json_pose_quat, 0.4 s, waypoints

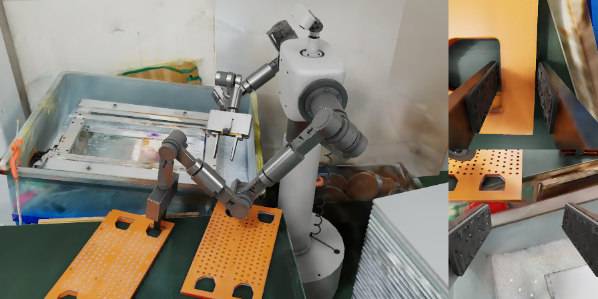R 345 132 127, 27 72 -63, 94 -35 0, 60. L 595 363 21, 16 -6 -99, -40 -92 -1, 32. Camera 504 1620 1180, -9 -82 -56, -99 11 0
{"right": {"position": [0.345, 0.132, 0.127], "rotation": [0.243, -0.742, -0.516, -0.352], "gripper": 0.060}, "left": {"position": [0.595, 0.363, 0.021], "rotation": [0.013, 0.975, -0.204, 0.083], "gripper": 0.032}}

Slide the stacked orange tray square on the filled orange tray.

{"right": {"gripper": 0.061}, "left": {"position": [0.596, 0.363, 0.028], "rotation": [0.013, 0.975, -0.205, 0.085], "gripper": 0.000}}
